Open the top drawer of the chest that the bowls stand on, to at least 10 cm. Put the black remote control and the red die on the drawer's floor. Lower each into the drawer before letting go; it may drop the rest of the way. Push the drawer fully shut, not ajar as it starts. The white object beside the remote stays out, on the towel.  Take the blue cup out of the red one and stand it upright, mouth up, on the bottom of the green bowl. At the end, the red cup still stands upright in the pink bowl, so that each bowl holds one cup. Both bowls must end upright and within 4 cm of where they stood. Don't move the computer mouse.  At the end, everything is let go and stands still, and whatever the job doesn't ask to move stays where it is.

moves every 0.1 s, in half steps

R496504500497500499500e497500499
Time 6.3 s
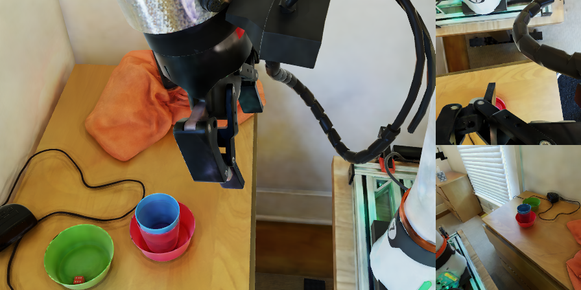C547 R508587327530595503476511403089e605525343

R481518502489502501500e489496501
R460536508477506502500e476494501
R431560518461510506500e462490503
R407580534446518508500e447488506
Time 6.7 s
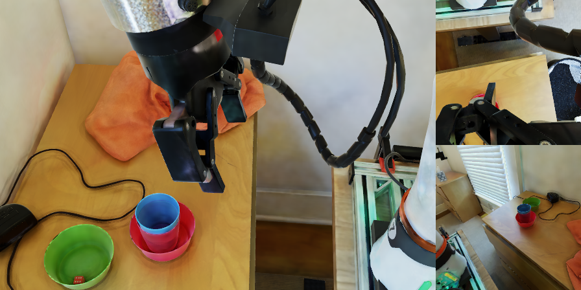C547 R502591328528596492473500404089e601524343

R387598555438526514500e432486511
R371610583434536523500e424486517
R364620619435546531500e419488526
R369628661441560540500e417492536
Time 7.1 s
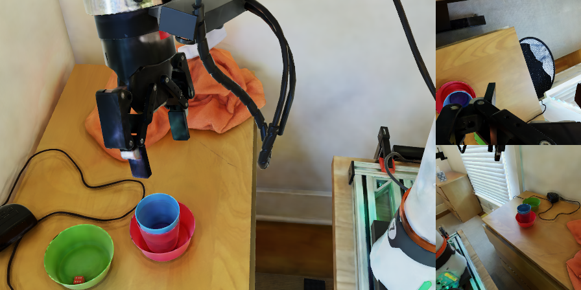C547 R483607341512590458458466416089e590522346

R387638706453572545500e419494544
R421648750467584547500e425498552
R459608685482562531500e451500537
R498616706492568529500e457504543
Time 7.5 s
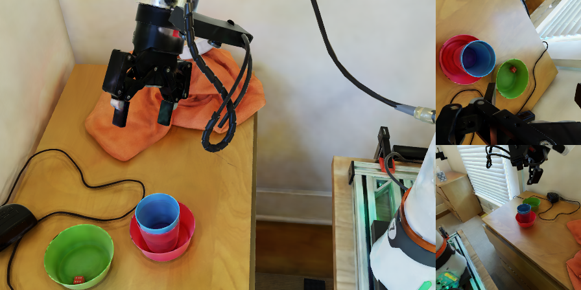C547 R471628375475580445440443444089e579522353

R536628729502578523500e461506548
R536598678504562518500e475504535
R590622703510568511500e473508544
R636636712516574501500e473510551
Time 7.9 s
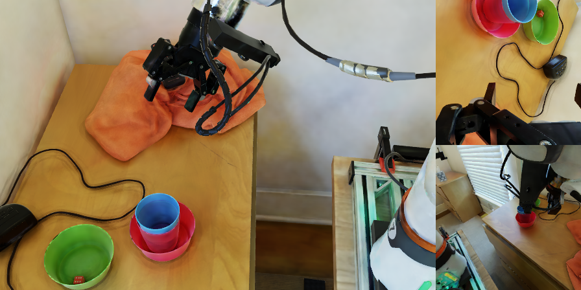C547 R479645406451578461429439466089e574523360

R613604659513558500500e481508538
R659616654516560492500e482510545
R687616638517562485500e484510545
R718620628519564480500e487512546
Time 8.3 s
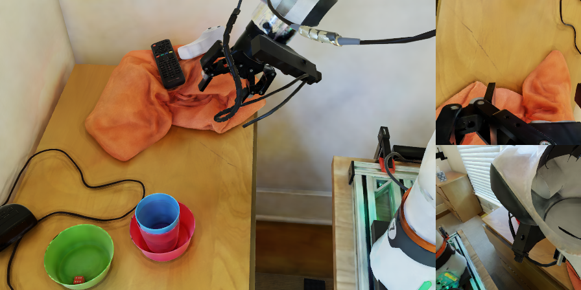C547 R503663432446583485418444487089e571525367

R666586582512544483500e492510535
R656574555509538482500e495508531
R627556538507532483500e498506523
R601542524508524485500e499504516
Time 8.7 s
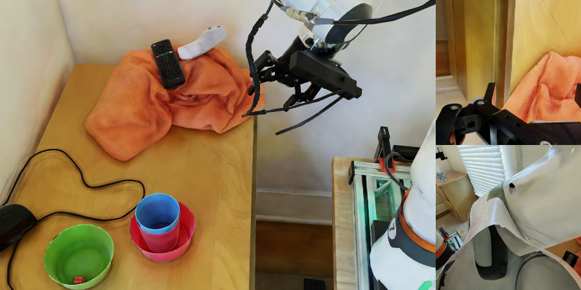C547 R527675441452588499412452503089e569526372

R563526511506514490500e500502509
R530510503505506496500
R509502500
R504498500
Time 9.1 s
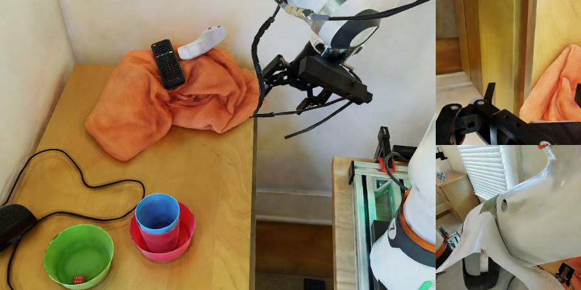C547 R532677442454589502411454507089e569527373

R504498500
R504498500
R504498498
hold
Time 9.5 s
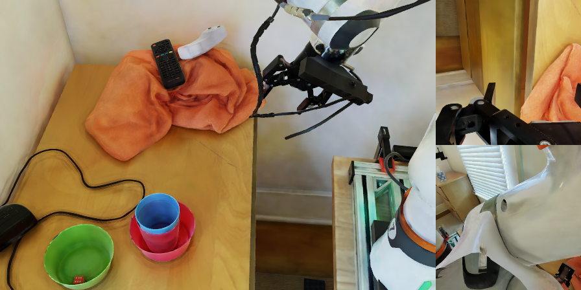C547 R533678442455589503411455506089e569527373

hold
hold
R500496500
R500496500
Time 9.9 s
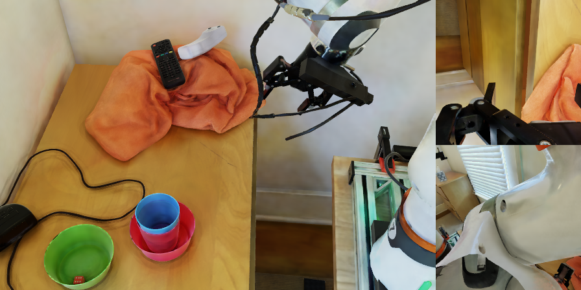C547 R533678442455589503411455506089e569526373

R500496500
hold
hold
hold
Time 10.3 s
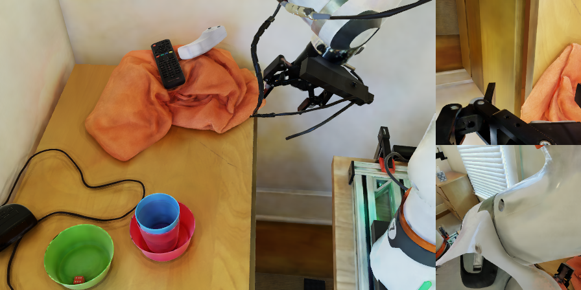C547 R533677442455589503411455506089e569526373

hold
hold
hold
R495524498499500503460
R489548496500500504460
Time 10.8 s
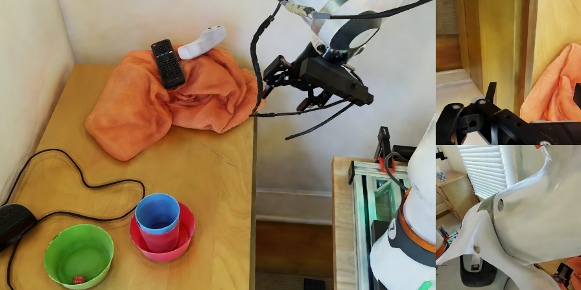C547 R533677442454589504412454506081e569527374

R486576494500500504460
R484600494498498505465
R483600502497496504474
R481600511497496504484
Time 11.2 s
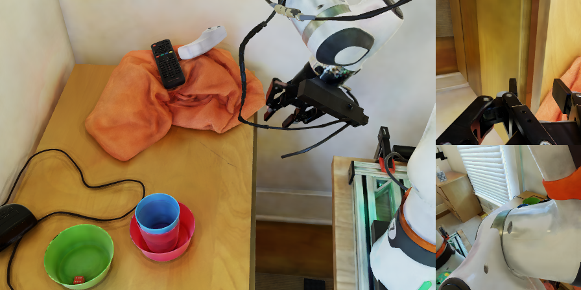C547 R531686439451587505413451506046e563530379

R479596517497498504494
R477590520498498505500
R477584520
R483566519
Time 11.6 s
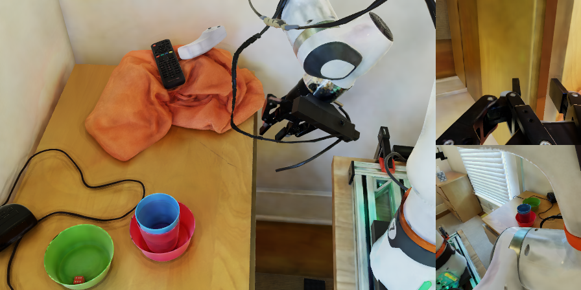C547 R529697439450586504414450506040e555537388

R485556519
R484548517
R486538516
R486536513
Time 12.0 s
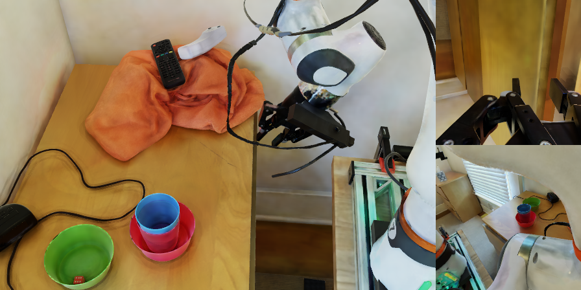C547 R527702439450587504414450506040e552541392

R486534513
R488530512
R490526512
R490524512
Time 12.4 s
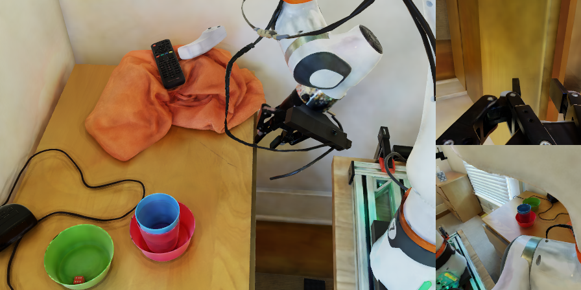C547 R527704440450587504414450506040e550542393

R490524512
R490524512
R489524510
R489524510
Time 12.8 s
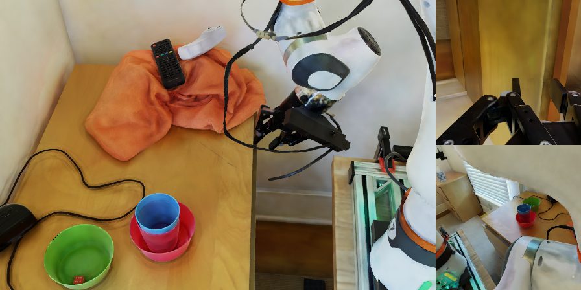C547 R526705440450587504414450506040e549543394

R489524510
R489524510
R489522510
R491520509
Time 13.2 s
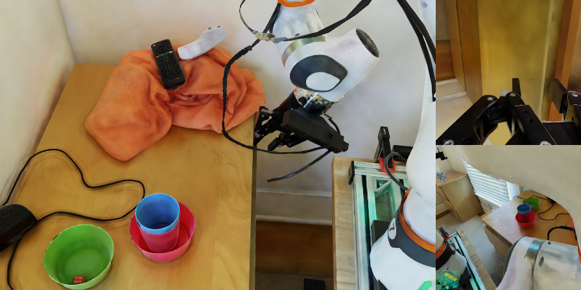C547 R526707440450587504414450506040e549544395

R492518511
R494516510
R494514510
R497512508
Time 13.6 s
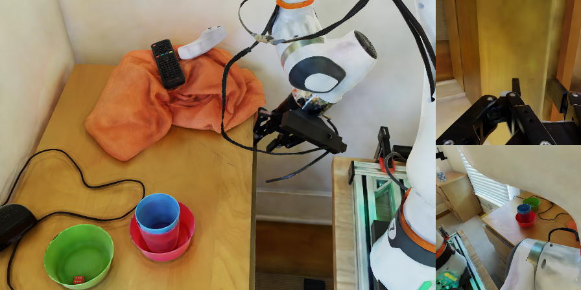C547 R525708440449586503414449506040e548545396

R498508505
R498508505
R498508505
R498508505
R498508505
R498508505
R498508505
R498508505
R498508505
R498508505
R513508505
R529510504500500496500
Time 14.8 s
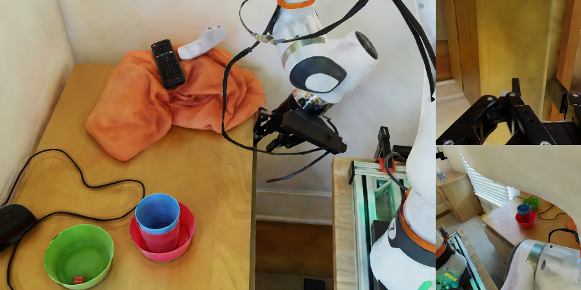C547 R525708440449586503414449505040e548545396

R546510502498500492500
R561510502498502487500
R578508500498502481500
R593508499498502477500
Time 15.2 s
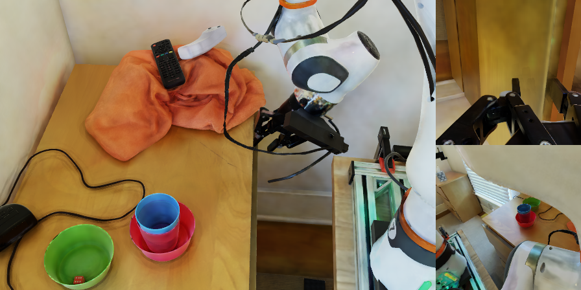C547 R526708440449586503414449505040e548545396

R604506499498502472500
R610506498498504468500
R614506496499504465500
R612506497498504463500
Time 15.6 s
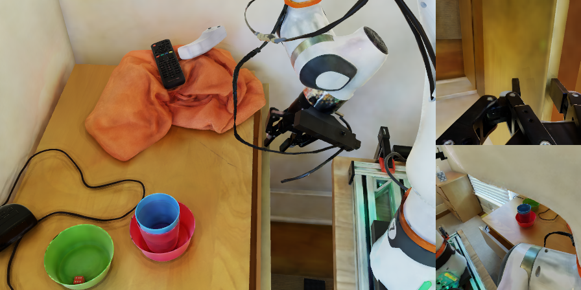C547 R534707440455589503411454504040e550544395

R611506495497504462500
R609504496496504460500
R609504496497504457500
R607504495497504457500
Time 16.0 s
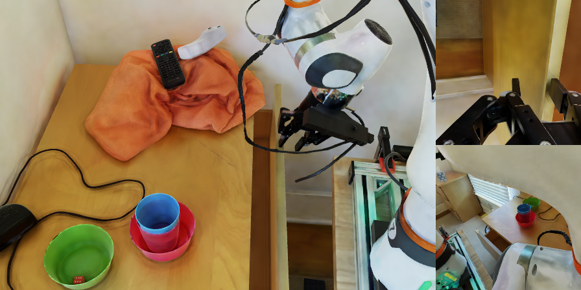C547 R543707440465594502407465505040e550543394

R605504496498504459500
R604504494498504463500
R602504495499504470500
R601504493499504474500
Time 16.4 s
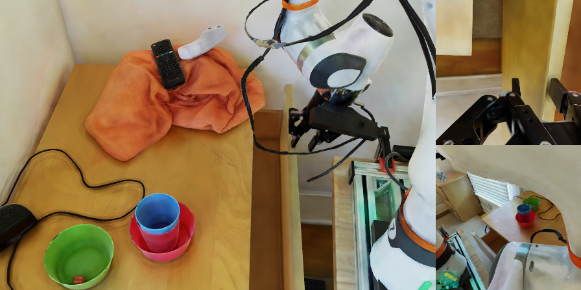C547 R549706439473596501404473505040e550542393

R589504495498504479500
R573506495499502480500
R550494498498502483500
R532484498499500485500
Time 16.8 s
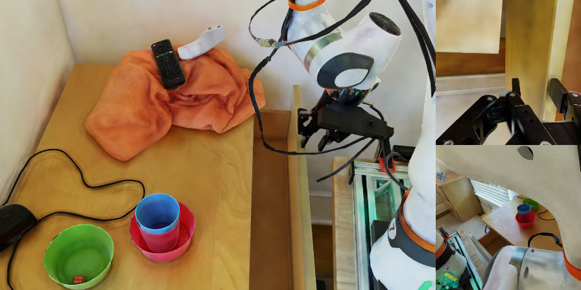C547 R555706439477597501403477506040e551542393

R517468498499502485500
R505450497498502487500
R493438495500502491500
R483430493
